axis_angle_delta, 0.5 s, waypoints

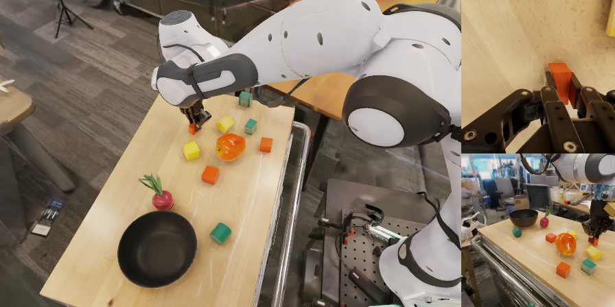R 644 -233 22, -2 -1 -100, -88 48 2, 19. Camera 384 329 722, 15 -57 -81, -97 -26 0

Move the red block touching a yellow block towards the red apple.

position: 0.2 0.1 3.1; rotation: 0.39 -0.92 -0.01 1.5; gripper: 0.0
